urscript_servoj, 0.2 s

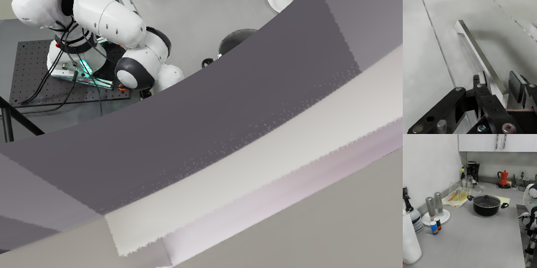R joints -32 98 -14 -76 -74 127 81, 183 -475 -268, -59 -69 -42, 28 31 -91, 33. Camera 366 -777 1100, 4 38 -92, 100 -9 0
servoj([-0.5535, 1.7129, -0.2502, -1.3208, -1.2858, 2.2103, 1.4217])
rq_move(158)

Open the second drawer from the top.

servoj([-0.5532, 1.7093, -0.2476, -1.3222, -1.2857, 2.2085, 1.4202])
rq_move(157)
